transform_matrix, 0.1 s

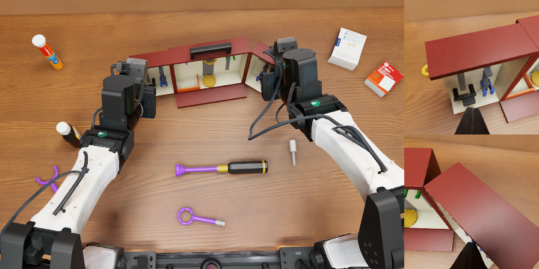R 446 -146 172, 75 14 -65, 18 -98 -1, 0. L 413 172 176, 80 -13 -58, -15 -99 0, 0. Camera 31 36 919, 32 -1 -95, -3 -100 0
right matrix: 0.638 0.178 0.749 0.446 0.112 -0.984 0.139 -0.146 0.762 -0.005 -0.647 0.172; gripper: 0.000
left matrix: 0.574 -0.154 0.805 0.413 -0.087 -0.988 -0.126 0.172 0.814 0.002 -0.580 0.176; gripper: 0.000

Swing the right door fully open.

right matrix: 0.591 0.160 0.791 0.464 0.101 -0.987 0.124 -0.163 0.800 0.006 -0.600 0.161
left matrix: 0.575 -0.154 0.803 0.413 -0.088 -0.988 -0.126 0.172 0.813 0.002 -0.582 0.176
